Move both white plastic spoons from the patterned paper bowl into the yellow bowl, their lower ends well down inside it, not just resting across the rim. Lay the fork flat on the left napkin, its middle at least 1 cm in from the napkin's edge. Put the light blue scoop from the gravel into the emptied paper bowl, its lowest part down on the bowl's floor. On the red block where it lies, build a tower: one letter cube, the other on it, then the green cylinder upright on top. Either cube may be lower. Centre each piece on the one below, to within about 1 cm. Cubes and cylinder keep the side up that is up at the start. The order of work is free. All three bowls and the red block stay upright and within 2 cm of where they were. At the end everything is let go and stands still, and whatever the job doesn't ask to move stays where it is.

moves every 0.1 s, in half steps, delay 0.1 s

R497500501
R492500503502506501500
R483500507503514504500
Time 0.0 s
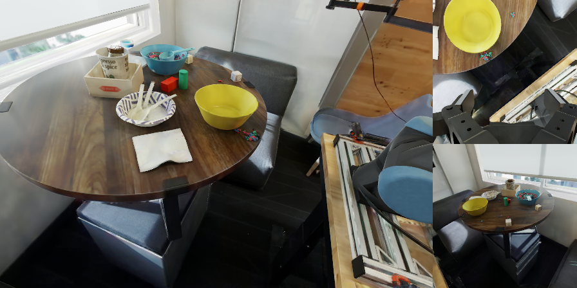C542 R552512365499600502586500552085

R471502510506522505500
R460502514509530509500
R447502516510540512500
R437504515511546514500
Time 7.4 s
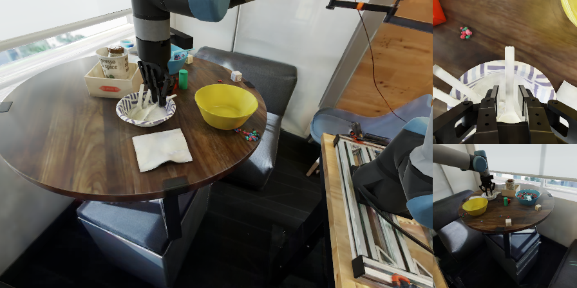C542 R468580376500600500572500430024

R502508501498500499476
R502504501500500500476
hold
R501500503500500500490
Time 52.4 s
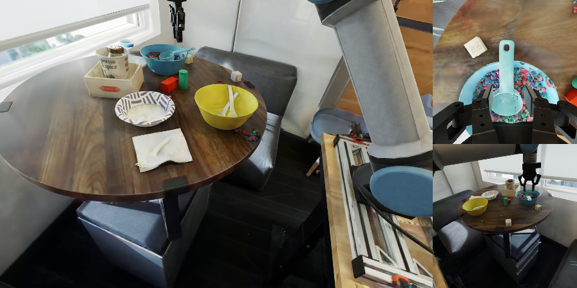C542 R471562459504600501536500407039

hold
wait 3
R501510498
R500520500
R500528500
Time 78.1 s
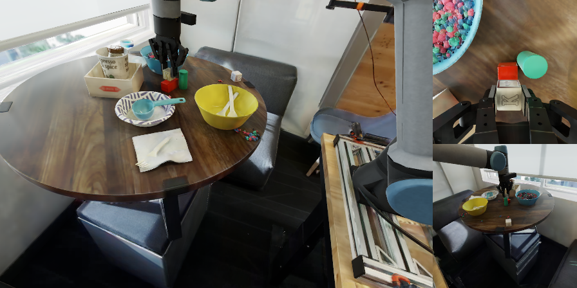C542 R469577416500600500587500451027

R504510502500500500517
R502508501500500500517
R502504501500500500513
hold
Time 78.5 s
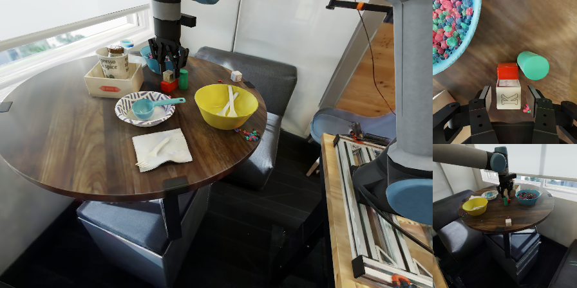C542 R469578416500600500587500451044

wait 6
R500488500
R500478500
R500454500500500500506
R499432502500500500506
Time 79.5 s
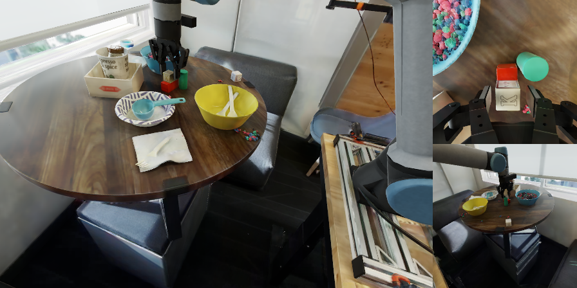C542 R470578416500600500587500451044

R503422504500500500506
R508418506502500501506
R506434505
R504452504
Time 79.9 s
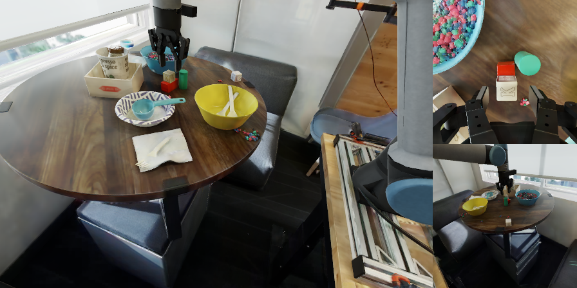C542 R470570416501600499587499451050

R503468504
R501480503
R499486502
R499490502
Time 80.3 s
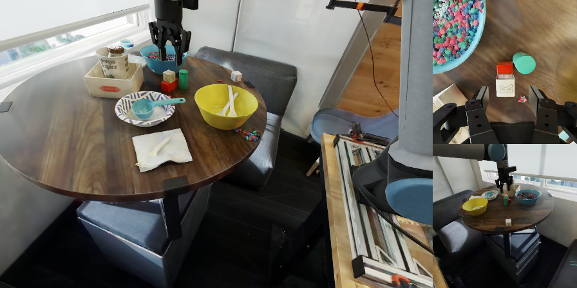C542 R471567416501600500587500451050

R500494500
hold
hold
hold
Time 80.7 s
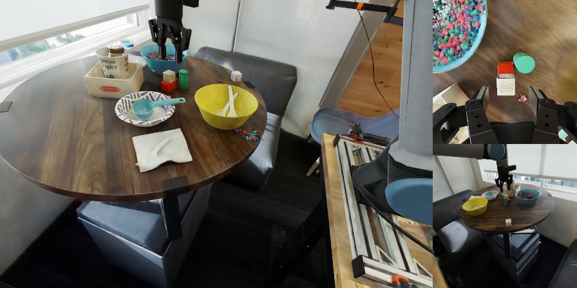C542 R471565417500600500587500451050

hold
R500504500
R500504500
R500504500
R500504500
R500504500
R500504500
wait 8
R523502520500508500500
R586508569500530500500
R674518626500558500500
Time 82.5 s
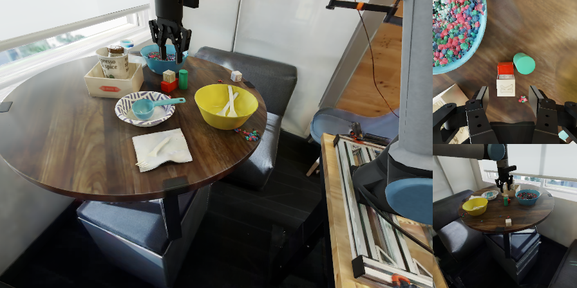C542 R472567418500600500586500449050

R663514616500554500500
R733522642499576502500
R683516604499560502500
R731524610501574503500
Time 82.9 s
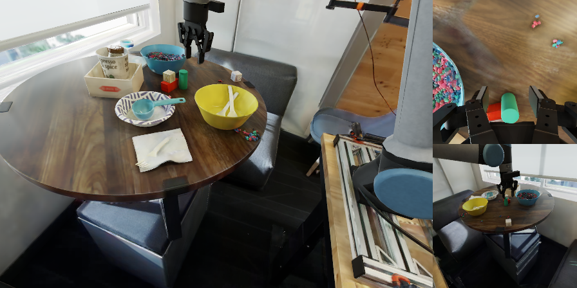C542 R491569432501600500573499431050

R745528595502578501500
R699522572502562501500
R668518552502552501500
R608508529502534501500
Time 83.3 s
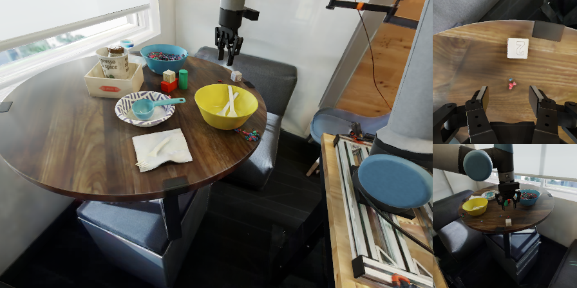C542 R521573444500600499547499412050

R565502517502522501500
R536498509502512501500
R518496504502506501500
R508494502
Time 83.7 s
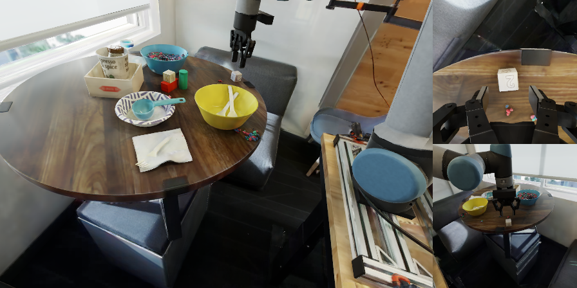C542 R528574446500600499540499408050

R504494502
R502494501
R500494500
hold
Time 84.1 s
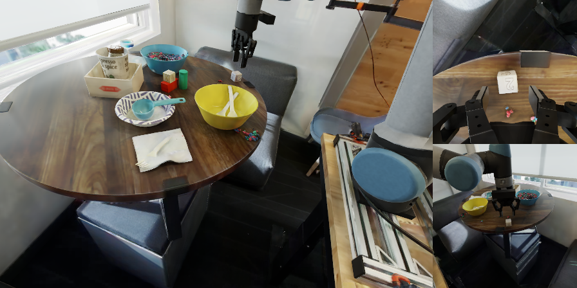C542 R529574447500600500539500408050

hold
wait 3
R498512499500494500500
R498520499500488500500
R498530499500486500500
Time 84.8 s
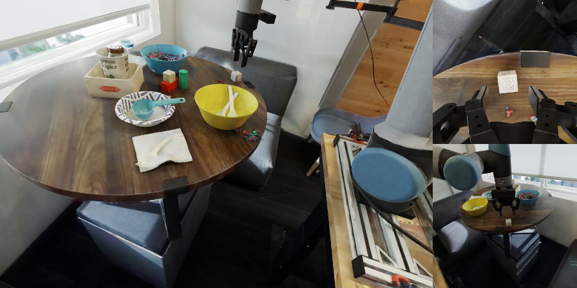C542 R529574447500600500540500408050

R498538499498484499500
R498542499498486499500
R498544499498490499500
R498546499498494499500
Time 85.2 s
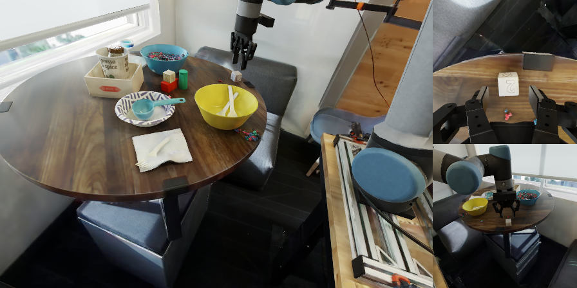C542 R529577447500600500545500411050

R498546499
R499544497
R499542497
R499536497
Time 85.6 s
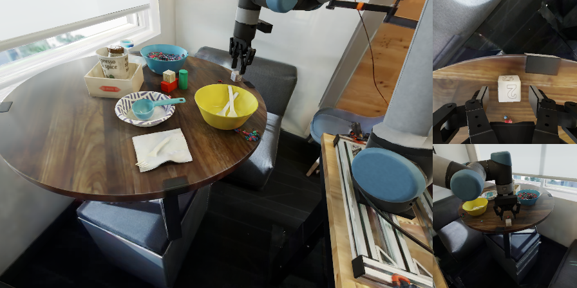C542 R529582447500600500546500411050

R499530497
R499524497
R499520497
R499516497
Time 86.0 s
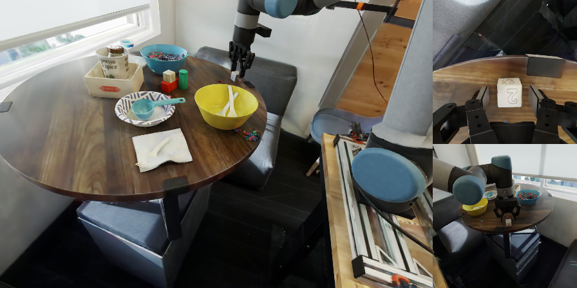C542 R529584447500600500546500411050

R499512497
R499510497500498500460
R499508497500498500460
R499508497500498500460
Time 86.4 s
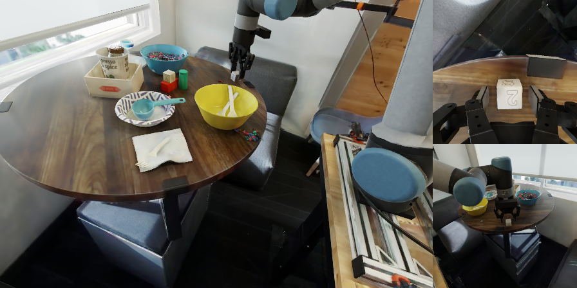C542 R529585447500600500546500411050

R498506499
R498502499500500500465
R501498498498500499473
R501498498498500499473
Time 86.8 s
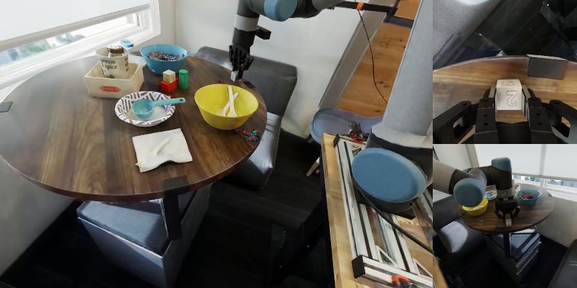C542 R529586447500600500547500412027

R501498498498500499473
hold
hold
hold
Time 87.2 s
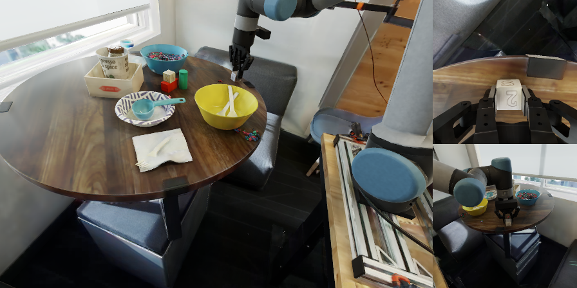C542 R529586446500600500547500412027

hold
R500488500
R500478500
R499454502
R497432501
R494420499
R488416496
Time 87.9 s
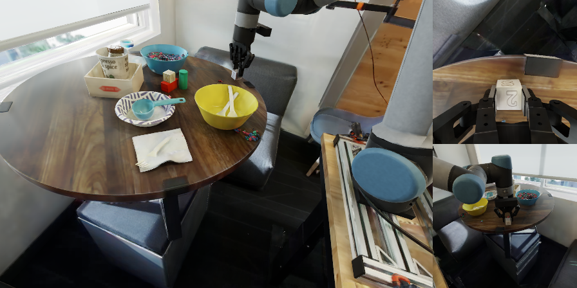C542 R529581446501600499547499412027

R490432497
R492450498
R494466499
R495478502
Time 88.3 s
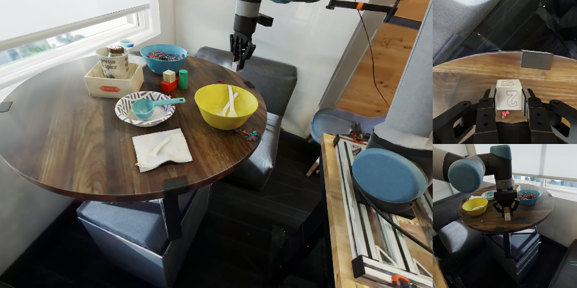C542 R528575446501600499547499412027

R497484501
R499492502
hold
hold
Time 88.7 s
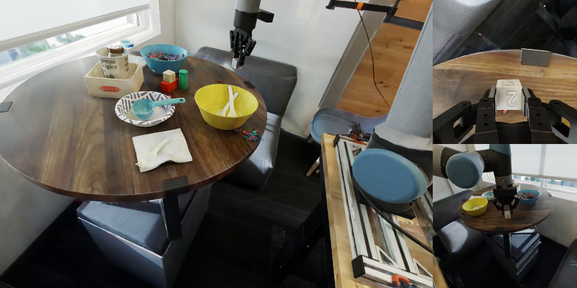C542 R528572446500600500547500412027

R502504501
R502504501
R502504501
R500506500
R500506500
R500504500
R501504498
R503504499
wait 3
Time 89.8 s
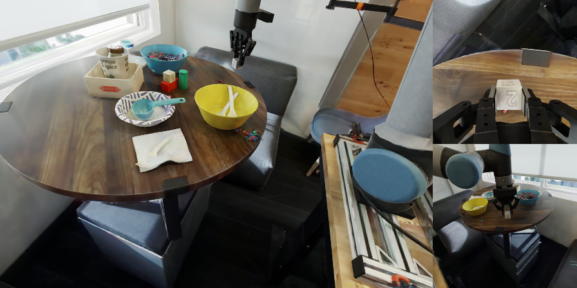C542 R528573446500600500547500412027

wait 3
R471494495500494500490
R402482476500474500490
R308468441502450501490
R220454390502426501490
R254460398502434501490
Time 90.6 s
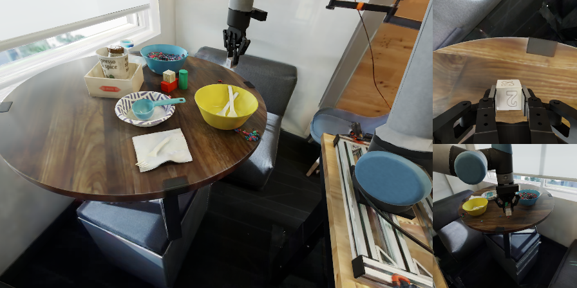C542 R514571442500600499557499418027

R314470417500450500490
R298470385500446500490
R288470360500442500490
R322474376500452500490
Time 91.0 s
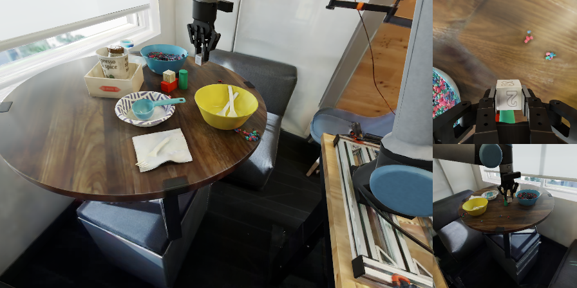C542 R488567430500600499575499434027

R346478383502456501490
R399484416502470501490
R437490447502482501490
R464492469500490500490
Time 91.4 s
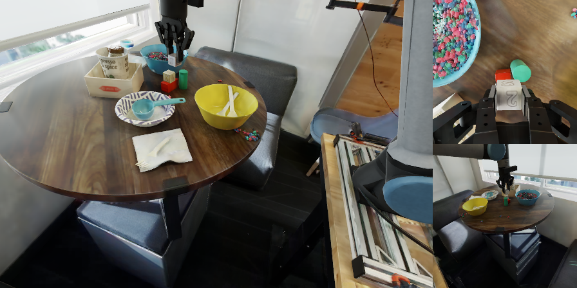C542 R471565418500600500585500448027

R481494484
R489496490
R492496494
R496496496
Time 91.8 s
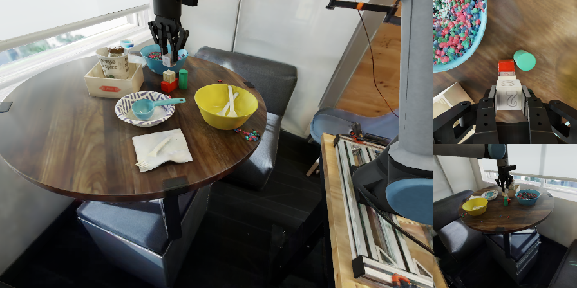C542 R470565416501600500586499449027

R497498496
hold
hold
hold
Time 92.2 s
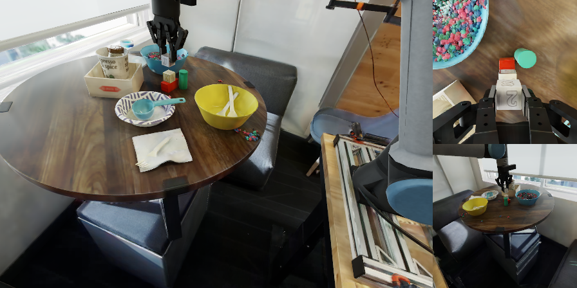C542 R469565415500600500586499450027

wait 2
R502506501
R502512501
R502518501
R502524501
R502528501
R502530501
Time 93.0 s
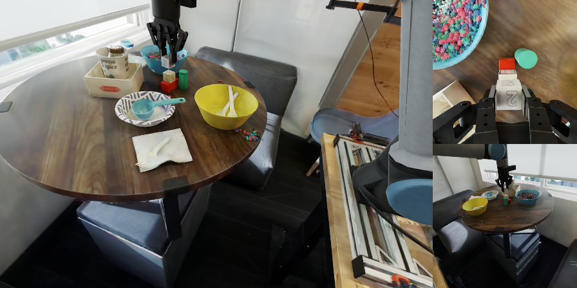C542 R469566415500600500586500450027

R502528501
R501526503
R501520503
R502516501
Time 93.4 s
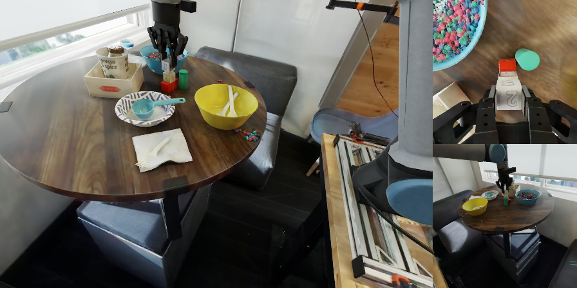C542 R469569415500600500586500450027

R502512501
R502510501
R502508501500500500517
R502506501500500500517
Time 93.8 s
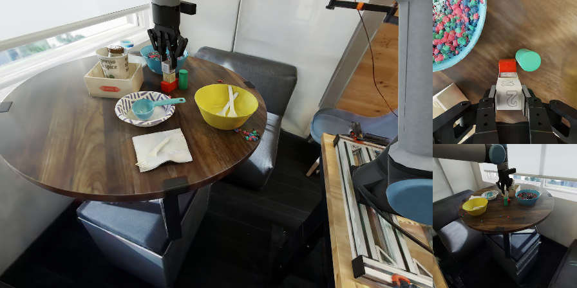C542 R469570415500600500586500450027

R502506501500500500517
R502504501500500500517
R502502501500500500513
hold
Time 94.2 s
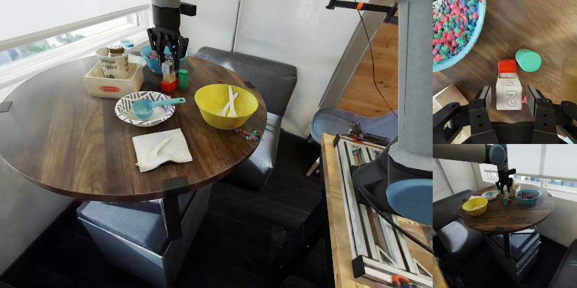C542 R469571415500600500586500450044

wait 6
R500488500
R500480500
R497458501500500500506
R497436501500500500506
